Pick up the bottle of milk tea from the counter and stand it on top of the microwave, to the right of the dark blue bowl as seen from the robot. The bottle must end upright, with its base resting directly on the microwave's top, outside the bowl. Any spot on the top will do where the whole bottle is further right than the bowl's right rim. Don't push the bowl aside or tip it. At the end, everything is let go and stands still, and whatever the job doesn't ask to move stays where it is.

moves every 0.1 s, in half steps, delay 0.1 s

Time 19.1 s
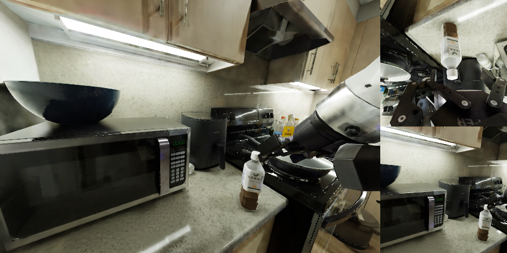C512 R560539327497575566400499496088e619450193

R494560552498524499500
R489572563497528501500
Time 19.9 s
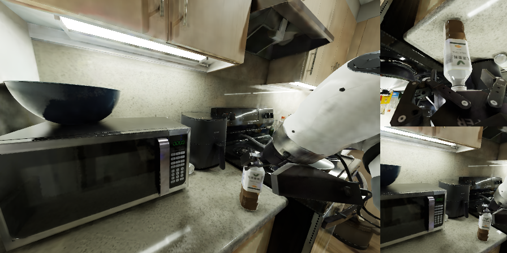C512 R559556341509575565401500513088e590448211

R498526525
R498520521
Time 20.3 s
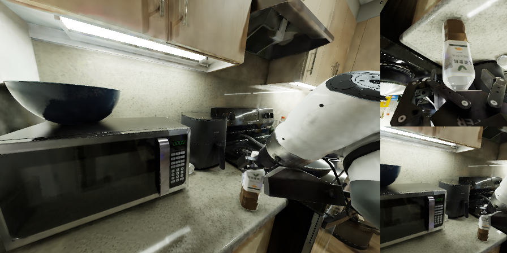C512 R559560344509576565401500513088e585448216

R502514516
R502512516
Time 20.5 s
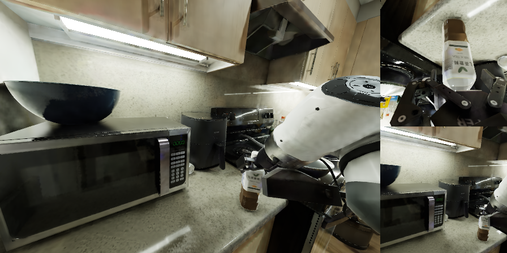C512 R559561345509576565401500513088e583448218

R501510513
R501506510
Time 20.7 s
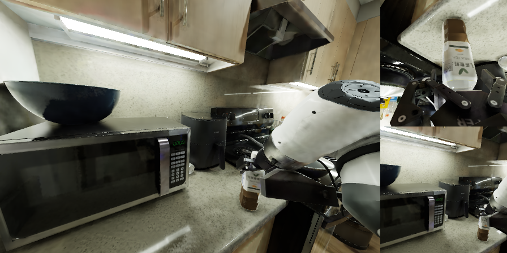C512 R559562346509576565401500513088e582449219

R501502506
R502500504500500500460
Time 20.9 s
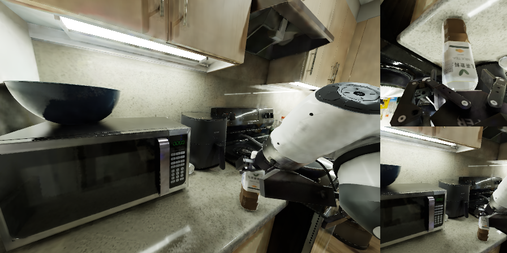C512 R559562346509576565401500514088e581449220

R501498503500500500460
R501498503500500500460
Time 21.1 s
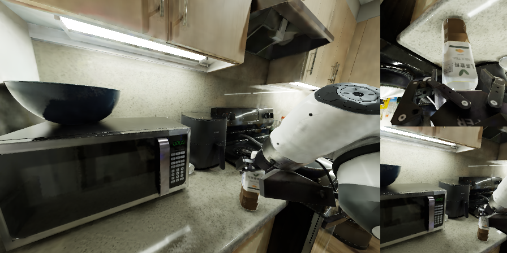C512 R559563347509576565401500514075e581449220

R501498503501500498460
R503498502501500498460
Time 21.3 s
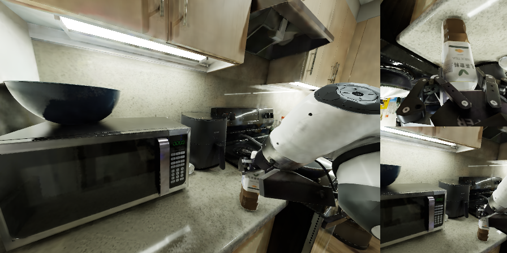C512 R559562347508576565401499513057e581449220

R503498502501500498460
R503500502501500498460
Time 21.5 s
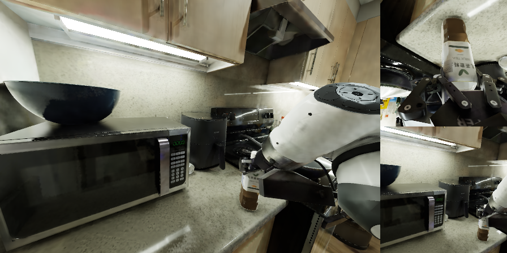C512 R559562347508576565401499513057e581449220

R503500502501500498460
hold
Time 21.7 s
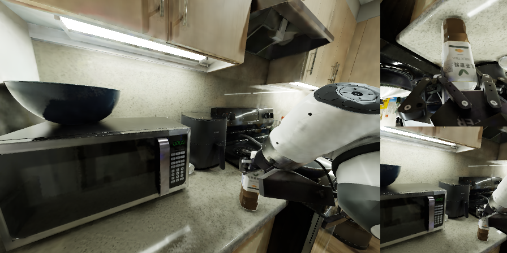C512 R559562347508576565401499513057e581449220

hold
hold
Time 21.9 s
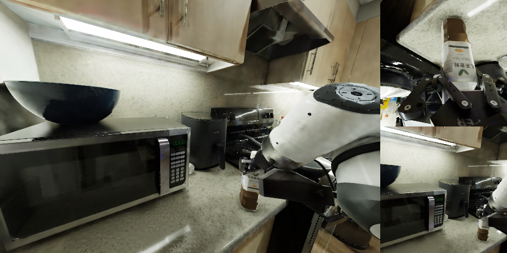C512 R559562347508576565401500513057e581449220

hold
hold
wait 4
